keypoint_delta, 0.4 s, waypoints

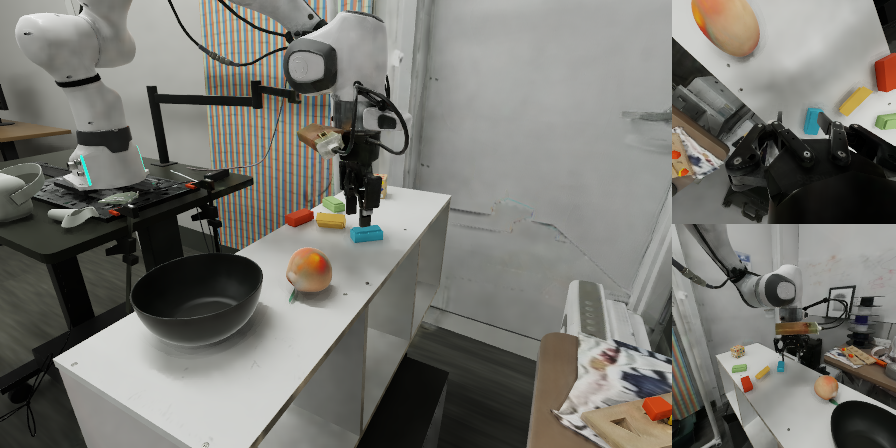R 43 266 669, 0 100 0, -34 0 94, 65. Camera 339, 0 39 92, 100 -1 0

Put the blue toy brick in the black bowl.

R525497555495501494505500507
